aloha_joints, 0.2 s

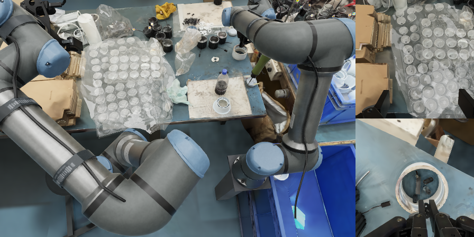R joints -88 -124 -82 -64 90 64, 692 -415 93, 0 0 -100, -89 -45 0, 8. L joints -44 -53 -110 -85 70 41, 373 363 430, 49 0 -87, 0 -100 0, 88. Camera -194 24 961, 46 -3 -89, -9 -100 -1
[-0.776, -0.924, -1.923, -1.487, 1.213, 0.707, 1.00, -1.540, -2.158, -1.428, -1.125, 1.574, 1.117, 0.10]

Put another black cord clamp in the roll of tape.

[-0.776, -0.924, -1.923, -1.487, 1.213, 0.707, 1.00, -1.541, -2.166, -1.435, -1.113, 1.574, 1.116, 0.09]
